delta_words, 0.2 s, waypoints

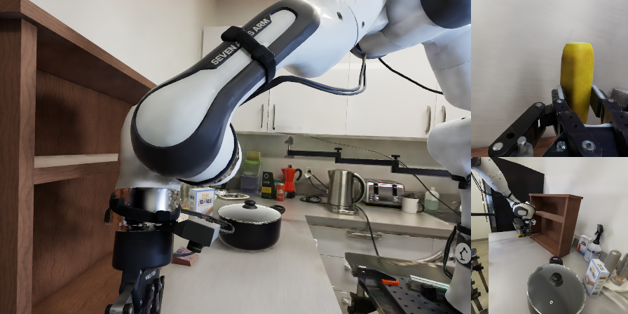R -107 274 265, 8 96 -28, 0 -28 -96, 34. Camera 354, 0 4 100, 100 -5 0

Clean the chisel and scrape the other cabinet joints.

R left 3 up 14 away 1 ccw 1 tipright 1 close 34
